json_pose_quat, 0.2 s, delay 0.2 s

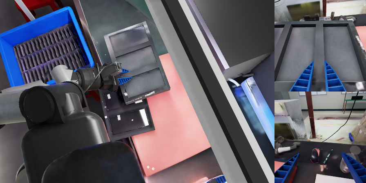R 437 -213 245, 95 15 -29, 15 -99 -1, 102. L 228 352 168, 85 -2 -52, -4 -100 -2, 24. Camera 137 -8 1158, 10 27 -96, 94 -35 0
{"right": {"position": [0.437, -0.213, 0.245], "rotation": [0.051, -0.800, -0.056, -0.595], "gripper": 0.102}, "left": {"position": [0.228, 0.352, 0.168], "rotation": [0.001, -0.872, 0.023, -0.489], "gripper": 0.024}}

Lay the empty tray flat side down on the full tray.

{"left": {"position": [0.166, 0.248, 0.135], "rotation": [-0.023, -0.893, 0.044, -0.447], "gripper": 0.000}}
